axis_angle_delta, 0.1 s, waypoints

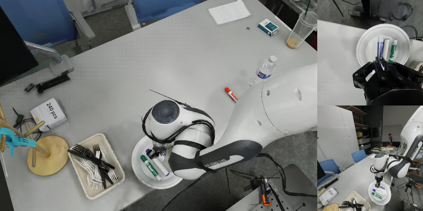R 492 127 61, 0 1 -100, -16 99 1, 17. Camera 277 276 934, 40 -24 -89, -53 -85 0

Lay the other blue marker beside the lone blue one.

position: 0.7 0.2 -0.5; rotation: -0.25 -0.02 -0.97 0.9; gripper: 0.0
